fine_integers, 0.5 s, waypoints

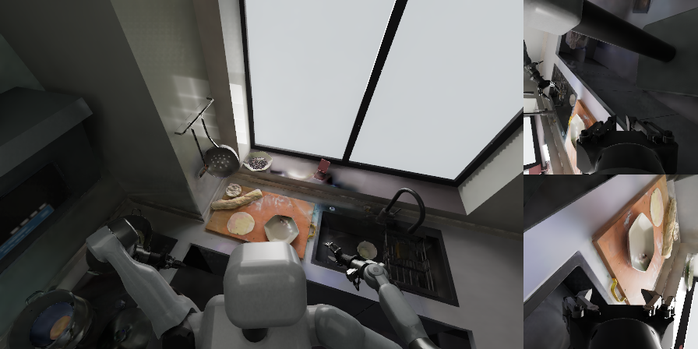R 378 -375 327, 66 41 -63, 53 34 77, 88. L 306 361 410, -4 -76 -65, -12 65 -75, 19. Camera -100 -38 1499, 67 -1 -74, -5 -100 -3
37843,-37467,32736,12118,22008,10367,8838,30597,36141,40983,1339,-27705,12799,1923

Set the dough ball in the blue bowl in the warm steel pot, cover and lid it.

37854,-37455,32748,12116,22010,10362,8913,44520,23527,34849,338,-29580,12749,1982
